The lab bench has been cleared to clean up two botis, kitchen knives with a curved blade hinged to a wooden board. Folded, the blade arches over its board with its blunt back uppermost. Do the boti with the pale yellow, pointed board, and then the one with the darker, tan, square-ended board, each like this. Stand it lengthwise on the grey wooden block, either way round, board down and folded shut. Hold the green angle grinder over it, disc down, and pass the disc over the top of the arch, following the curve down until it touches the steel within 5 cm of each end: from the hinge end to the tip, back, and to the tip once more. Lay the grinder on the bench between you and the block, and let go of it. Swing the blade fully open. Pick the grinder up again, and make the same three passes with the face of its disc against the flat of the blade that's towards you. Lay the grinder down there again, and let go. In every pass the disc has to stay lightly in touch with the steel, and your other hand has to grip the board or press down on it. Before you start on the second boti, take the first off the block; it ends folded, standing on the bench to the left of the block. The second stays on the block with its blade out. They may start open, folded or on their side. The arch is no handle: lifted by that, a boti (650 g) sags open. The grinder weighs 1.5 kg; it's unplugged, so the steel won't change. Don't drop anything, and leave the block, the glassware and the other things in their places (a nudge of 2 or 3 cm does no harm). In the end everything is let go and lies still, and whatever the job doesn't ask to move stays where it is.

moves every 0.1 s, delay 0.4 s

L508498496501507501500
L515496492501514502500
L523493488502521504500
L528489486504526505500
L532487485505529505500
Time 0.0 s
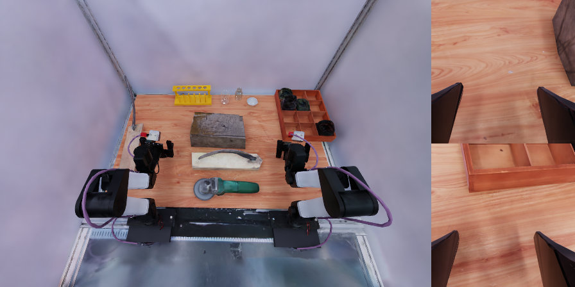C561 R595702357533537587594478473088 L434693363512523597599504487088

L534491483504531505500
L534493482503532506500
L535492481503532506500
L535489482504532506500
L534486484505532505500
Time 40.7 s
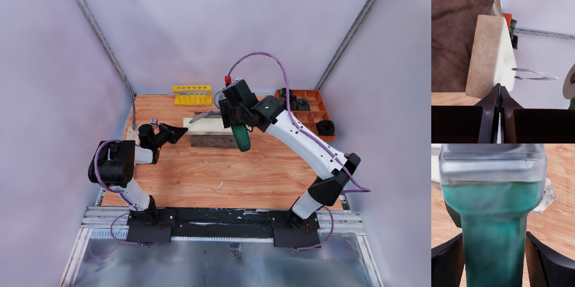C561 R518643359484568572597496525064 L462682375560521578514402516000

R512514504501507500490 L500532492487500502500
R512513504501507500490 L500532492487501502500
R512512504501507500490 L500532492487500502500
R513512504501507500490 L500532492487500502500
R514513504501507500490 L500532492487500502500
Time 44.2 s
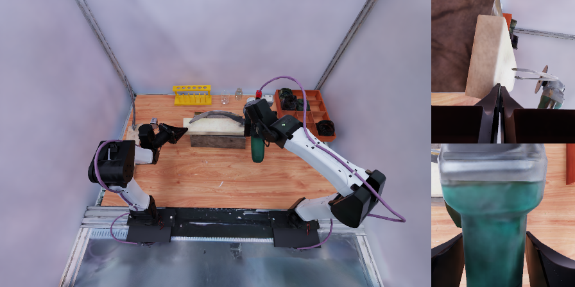C561 R542657355506568573600498494064 L462682375560521578514402516000

R494529495494495497490 L500532492487500502500
R492524495494494497490 L500532492487500502500
R490518496494493497490 L500532492487500502500
R488514496495493497490 L500532492487500502500
R487513497495493497490 L500532492487500502500
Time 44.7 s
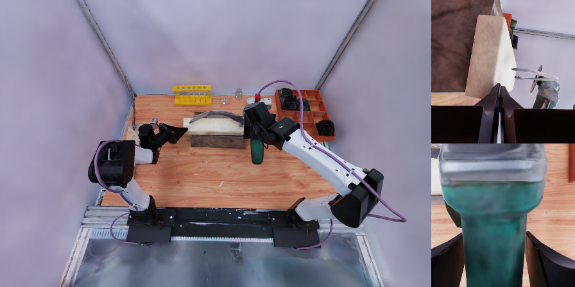C561 R542661355506569573600497494064 L462682375560521578514402516000

R485510498495492497490 L500532492487501502500
R483508499495492497490 L500532492487500502500
R482505501495492497490 L500532492487500502500
R481504501495492497490 L500532492487500502500
R480506501494492497490 L500532492487501502500
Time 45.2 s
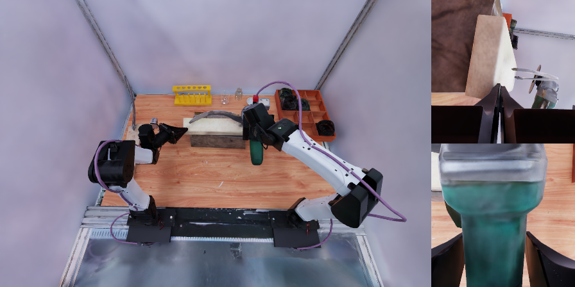C561 R541662354504569572600497497064 L462682375560521578514402516000

R480511501493491496490 L500532492487501502500
R481514499492491495490 L500532492487500502500
R481516499491491495490 L500532492487500502500
R483516498492492495490 L500532493487500502500
R481515500492492495490 L500532492487500502500
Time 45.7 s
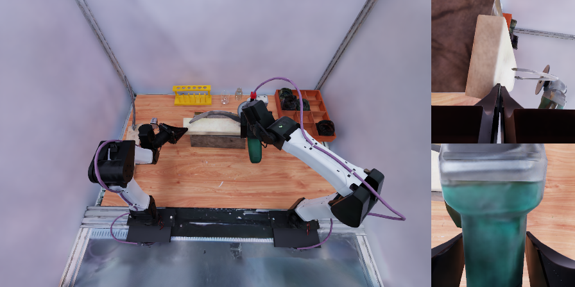C561 R537657355499567574600499502064 L462682375560521578514402516000

R480514500493491495490 L500532492487500502500
R479513501493491495490 L500532492487500502500
R478514501493490496490 L500532492487500502500
R478514501493490496490 L500532492487500502500
R478514501493490496490 L500532492487501502500
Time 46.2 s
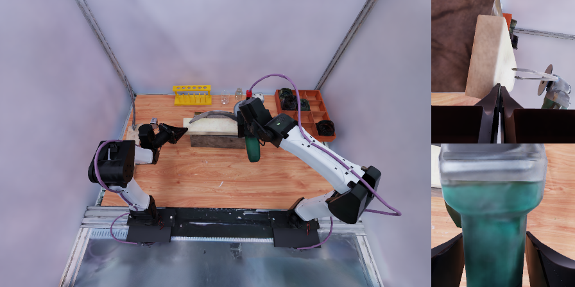C561 R534656355497568573600498506064 L462682375560521578514402516000

R477514501493490496490 L500532492487500502500
R476514501493490496490 L500532492487500502500
R476515501494490496490 L500532492487500502500
R476515502494490497490 L500532492487500502500
R476516502495491497490 L500532492487500502500
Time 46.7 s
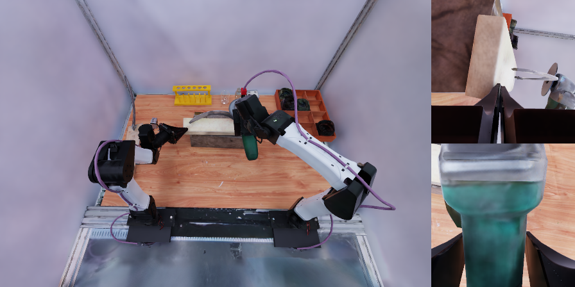C561 R530654356493569572599497512064 L462682375560521578514402516000

R476515503495491498490 L500532492487501502500
R475514504496491498490 L500532492487501502500
R474513505496490499490 L500532492487500502500
R473512505496490499490 L500532492487500502500
R472512506497490500490 L500532492487500502500
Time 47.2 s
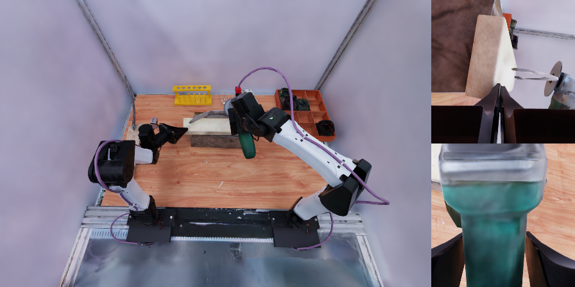C561 R526653357490569572598496518064 L462682375560521578514402516000

R470511506497490500490 L500532492487500502500
R470512506497490500490 L500532492487500502500
R472511506497491501490 L500532492487500502500
R472512506497491501490 L500532492487500502500
R472512506498490501490 L500532492487500502500
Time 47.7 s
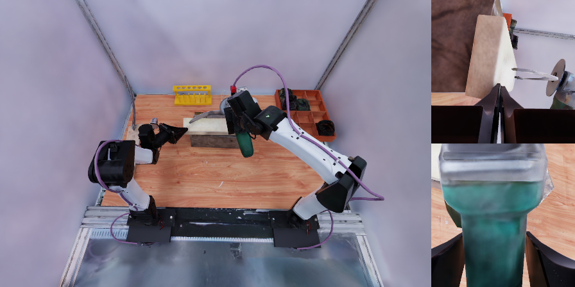C561 R523652358487569571597496522064 L462682375560521578514402516000

R470511507498490501490 L500532492487501502500
R467510507498489501490 L500532492487501502500
R465509507498489502490 L500532492487500502500
R465509507498488502490 L500532492487500502500
R466509506498488502490 L500532492487500502500
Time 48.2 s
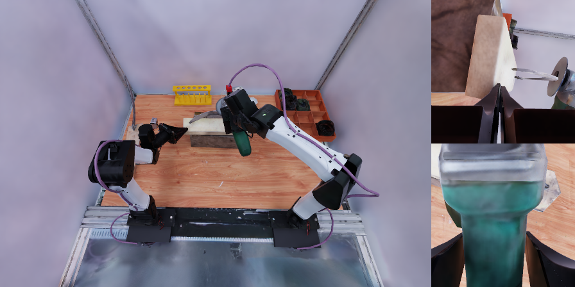C561 R520652359484570570596496526064 L462682375560521578514402516000

R466510506498489502490 L500532492487500502500
R467510506499489503490 L500532492487500502500
R466510505499489503490 L500532492487501502500
R465511504498489503490 L500532492487501502500
R464511504498489503490 L500532492487500502500
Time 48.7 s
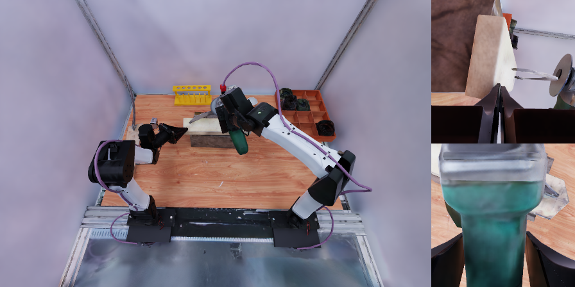C561 R515652360480570569595495532064 L462682375560521578514402516000

R463511504498489503490 L500532492487500502500
R464512503499489503490 L500532492487500502500
R464511502499489503490 L500532492487500502500
R463510502499489504490 L500532492487500502500
R463509503499489504490 L500532492487500502500
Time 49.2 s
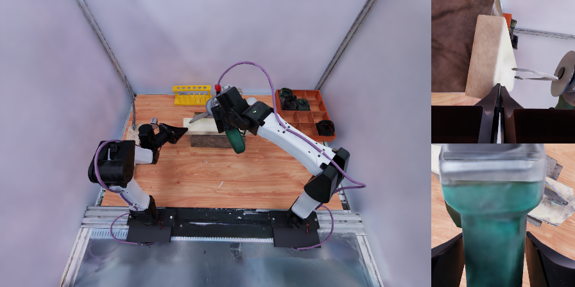C561 R510653361477570568593496536064 L462682375560521578514402516000

R464509503499489504490 L500532492487501502500
R464510503499489504490 L500532492487501502500
R464511502498489503490 L500532492487501502500
R463511502498489503490 L500532492487500502500
R461512501498488503490 L500532493487500502500
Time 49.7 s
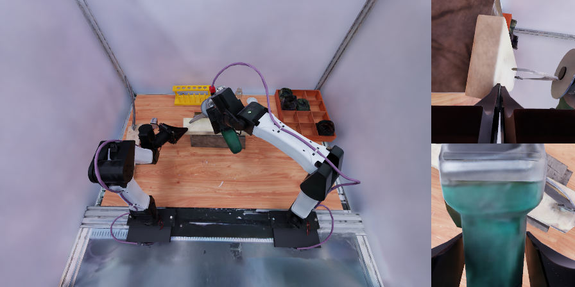C561 R506654361474570567591495541064 L462682375559521578514402516000

R462513499497488503490 L500532492487500502500
R463513499497488503490 L500532492487500502500
R463513499497488503490 L500532492487500502500
R465513499497488503490 L500532492487500502500
R465514499497488502490 L500532492487501502500
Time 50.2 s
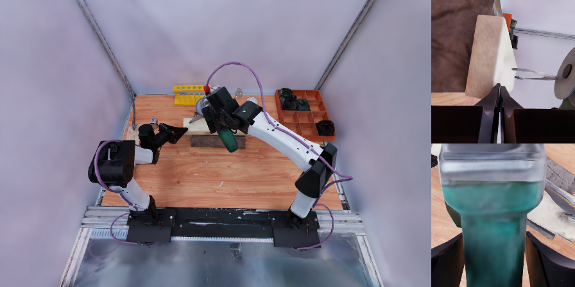C561 R501654362471569566590495544064 L462682375559521578514402516000

R464514498497488503490 L500532492487501502500
R464515499497488503490 L500532492487501502500
R464516497497488503490 L500532492487500502500
R464516498497488503490 L500532492487500502500
R463516498497488503490 L500532492487500502500
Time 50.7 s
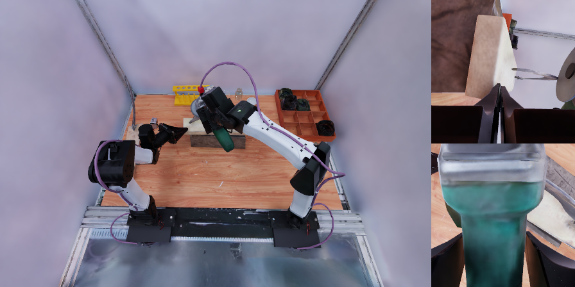C561 R496654362468569564587495548064 L462682375559521578514402516000

R462516498497487503490 L500532492487500502500
R463515498498488503490 L500532492487500502500
R464515498498488503490 L500532492487500502500
R464514498498488504490 L500532492487501502500
R464515499498488504490 L500532492487501502500
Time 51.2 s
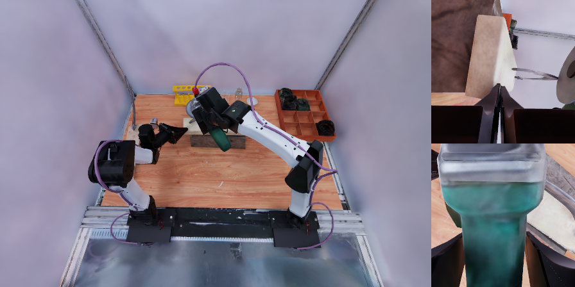C561 R492656363466570563585495552064 L462682375559521578514402516000

R464515499498488504490 L500532492487501502500
R464515499498488504490 L500532492487500502500
R463515498498488504490 L500532492487500502500
R463514498498488505490 L500532492487500502500
R464513497498488505490 L500532492487500502500
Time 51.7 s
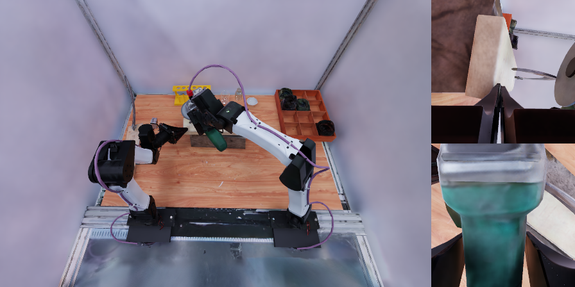C561 R487658363463570561582494556063 L462682375559521578514402516000

R465513498499488505490 L500532492487500502500
R465512498499488505490 L500532492487500502500
R465513498499488505490 L500532492487501502500
R468510498499489506490 L500532492487501502500
R474507498499491505490 L500532492487501502500
